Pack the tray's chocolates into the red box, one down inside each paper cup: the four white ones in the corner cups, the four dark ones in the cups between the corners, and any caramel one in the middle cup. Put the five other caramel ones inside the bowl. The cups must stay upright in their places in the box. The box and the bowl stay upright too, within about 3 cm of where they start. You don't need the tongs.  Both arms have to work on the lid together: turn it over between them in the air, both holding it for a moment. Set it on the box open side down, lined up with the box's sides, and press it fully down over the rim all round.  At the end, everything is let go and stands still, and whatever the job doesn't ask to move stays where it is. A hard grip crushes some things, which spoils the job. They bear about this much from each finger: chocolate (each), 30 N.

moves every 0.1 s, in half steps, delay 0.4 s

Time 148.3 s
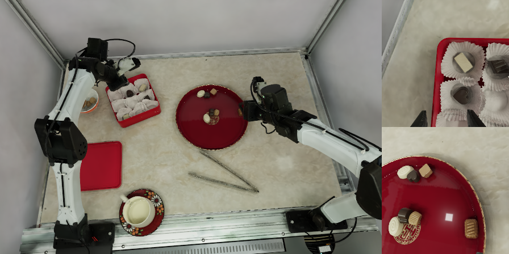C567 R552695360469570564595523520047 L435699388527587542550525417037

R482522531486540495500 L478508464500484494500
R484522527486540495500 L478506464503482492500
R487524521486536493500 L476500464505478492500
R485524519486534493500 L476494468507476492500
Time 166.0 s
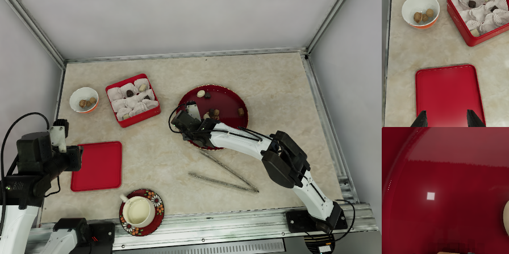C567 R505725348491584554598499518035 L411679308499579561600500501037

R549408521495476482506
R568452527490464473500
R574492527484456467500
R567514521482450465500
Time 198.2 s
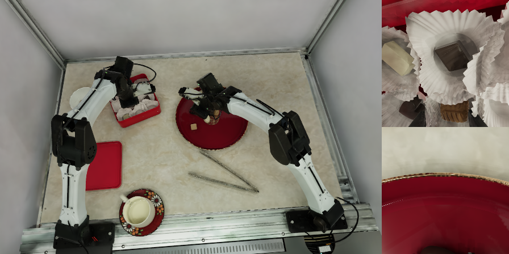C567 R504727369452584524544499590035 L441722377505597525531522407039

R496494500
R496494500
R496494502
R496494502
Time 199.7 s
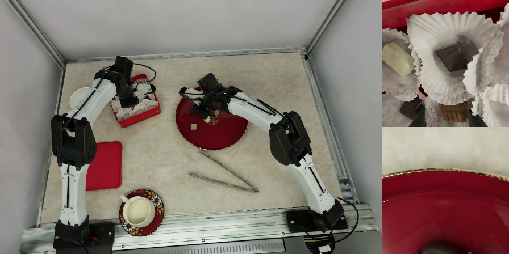C567 R505726369452585524544499590035 L441722377505597525531522407039

hold
hold
hold
R500484500 L500484498
R500470500 L500468498
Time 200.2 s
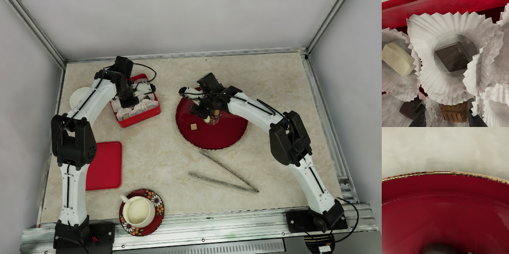C567 R504726369452584524544499590035 L441722377505597525531522407039

R500438500 L500436500
R502408500 L500406504
R508390501500506500518 L500378506510500499500
R514386499498514500518 L498372496512500499500
R528432502496528500513 L488382475512496497500
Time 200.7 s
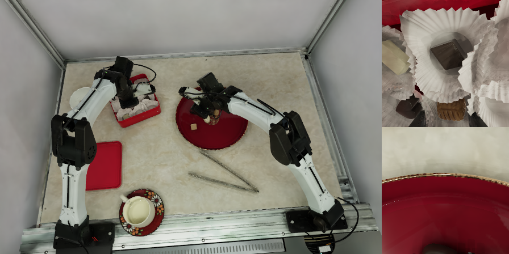C567 R504724369452584524544499590035 L440721375505597523530520407039

R537480509494542498500 L479382462514492495500
R545522513494552496500 L471396456517488493500
R545544521496558496500 L465420453513484493500
R540540529500562498500 L463450461511478489500
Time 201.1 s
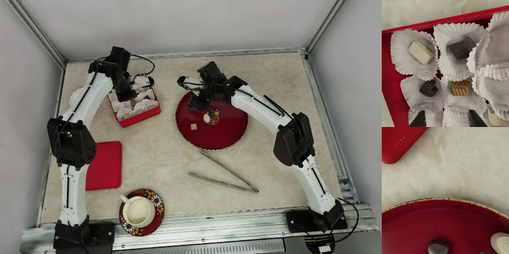C567 R503706371448580529546498589052 L441708376505597526531523408039

R536524535504564500500 L464470467511474487500
R533512538508564503500 L468478468513470485500
R534508536510564505500 L470472470515468483500
R538520535508564505500 L474464472519464479500
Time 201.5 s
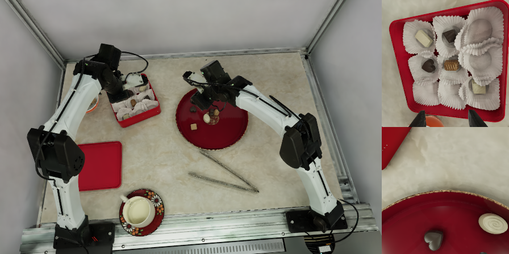C567 R508708372456582536564501576052 L437695367506595530535526410039

R542534533508564503500 L472460474522462477500
R534530526506548500500 L470466470522458477500
R525528516504532498500 L470470468522456477500
R518526507502520496500 L470474466522454475500
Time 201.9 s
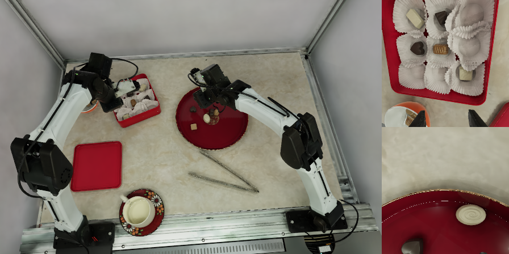C567 R512710377466580548582501557052 L432696358506595530547524415039

R514528503500514494500 L469474462522452473500
R514528499501510492500 L467470460522450471500
R512528499501508492500 L467468458524448472500
R510528497499506492500 L469466454524446472500
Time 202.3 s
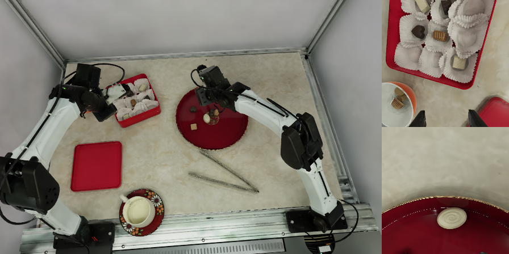C567 R515710380472578555591503542052 L427694349508593536564523427039

R506524496498504494500 L469468452524446472500
R504518498 L469468450522444471500
R504518498 L469468450522444471500
R502518498 L470468446520444471500
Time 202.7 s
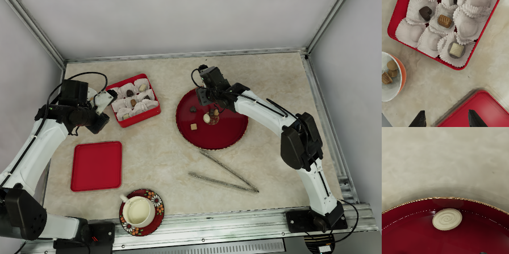C567 R516711380475578557592501539052 L422692339508590543581519445039

R502516498 L468470444520444473500
R500516498 L466470442518446475500
R500514498 L466476442513452479500
R500512498 L469484452509460485500
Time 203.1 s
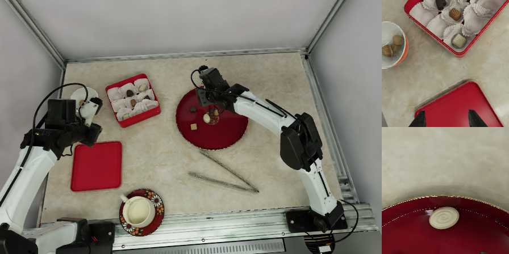C567 R517712380476578558593500538052 L419688327508585552594512467039

R500508500 L471492458503468490500
L474498464498476496500
L474500468498482498500
L476500472498484500500
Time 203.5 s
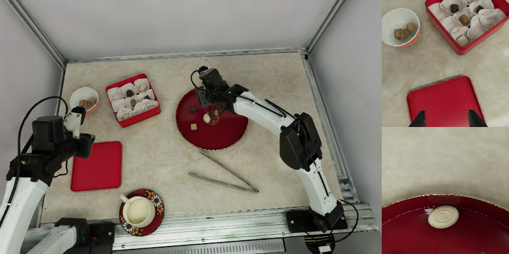C567 R517713380477579557593500538052 L416682317506579561599502487039

L478500476498486502500
L483502481498488502500
L483502485498490502500
L481500487500490502500
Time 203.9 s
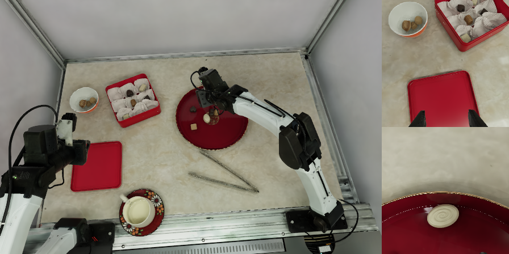C567 R517714380477579557593500538052 L414680312504579562600499494039

L481498487500488502500
L483500491502490502500
L486502497500492502500
L486502503500492502500
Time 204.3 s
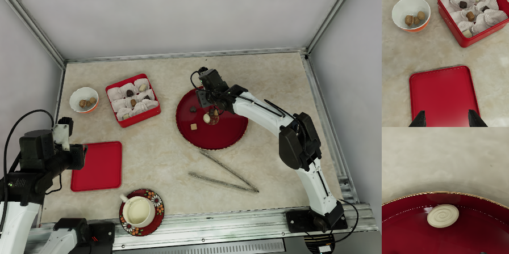C567 R517714380477579557593500538052 L414680309504579561600499496039

L488506505500492502500
L487504507500492502500
L487504507502492502500
L487504507502494504500
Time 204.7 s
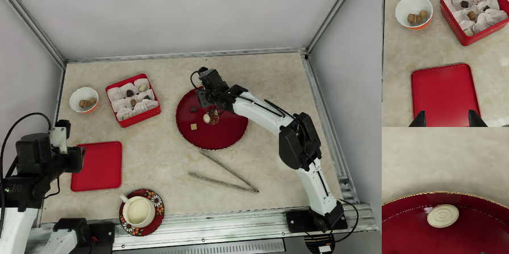C567 R517714380477579557593500538052 L413679307503579561600499497039

L489502507
L493500508
L497496508
L500496506
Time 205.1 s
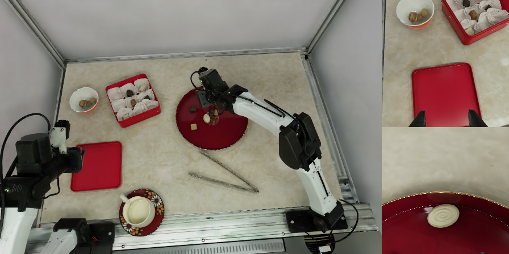C567 R517714380477579557593500538052 L412679306502579561600499499039

L500498504
hold
hold
hold
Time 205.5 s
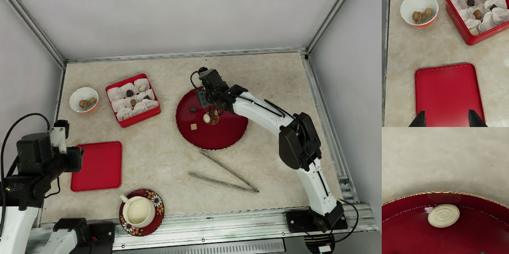C567 R517714380477579557593500538052 L411680307499579561600500500039

hold
R495512510
R493526518
R488542525
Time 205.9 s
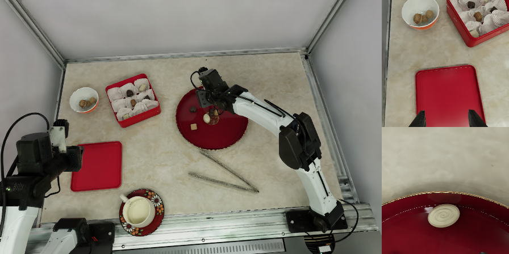C567 R517714380477579557593500538052 L411679308499579562600501500039

R488552523
R491540519
R495528520
R495514522
R494508524
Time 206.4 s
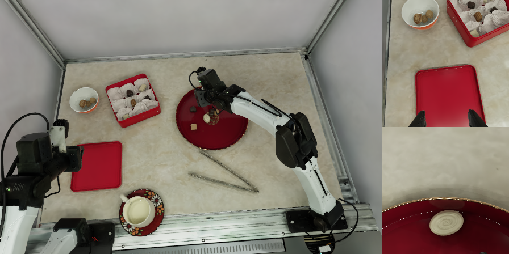C567 R515719382477579556592500538052 L411679308499579562600501500039

R494510524
R497514518
R497516518
R499516516
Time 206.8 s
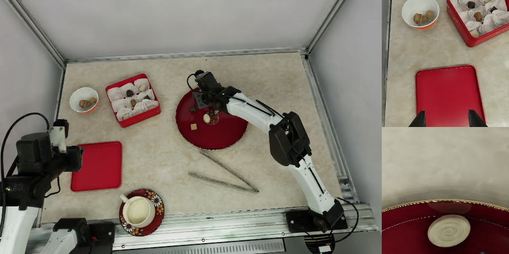C567 R514723384477580556592500538052 L411679308499579562600501500039

R499512518
R501508514
R501502514
R501498510504500500495
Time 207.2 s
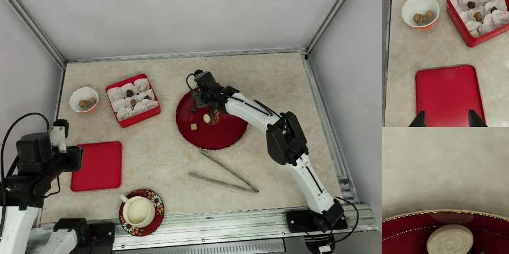C567 R513725385477580556592500538052 L411679308499579562600501500039

R499498510504500500495
R499498510504500500494
R499498510504500500494
R501500508502500500495
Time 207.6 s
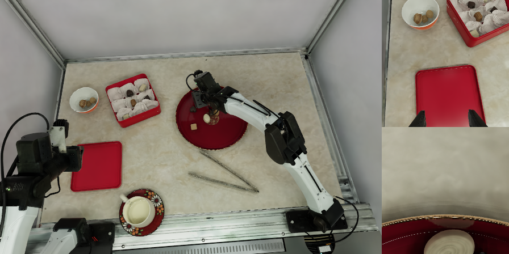C567 R513726386477580556592500538051 L411679308499579562600501500039

R504500506502500500494
R504500504502500500494
R502500502502500500494
R500500500500500500494
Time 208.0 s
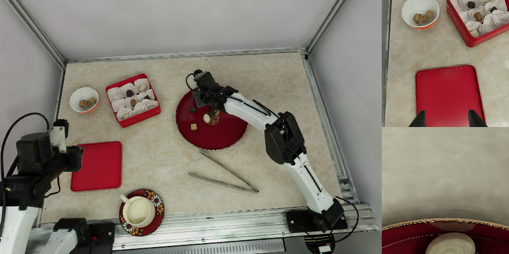C567 R512726386477579556592500538043 L411679308499579562600501500039

R500502496500500500494
R502504496498500498494
R502504496498500498495
R502504496498500498495
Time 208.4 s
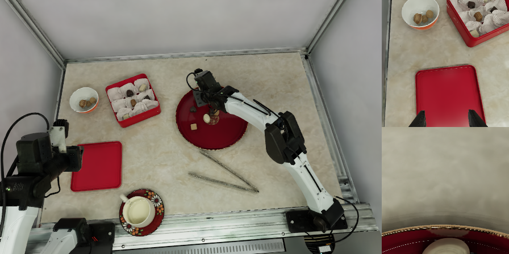C567 R513726388476578557592500538036 L411679308499579562600501500039

R502504496498500498507
R502504496
R502504496
R502504496
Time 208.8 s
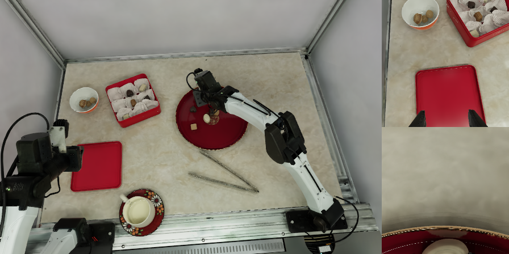C567 R513726388476578557592500538035 L411679308499579562600501500039

R502504496
R502502496
R502502496
R502504496
R502504496
R502502498
R504504498
R504502498
R502502498
R502502496
R502502498
R504502498
R502502498
R502502498
R502502498
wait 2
R502478494
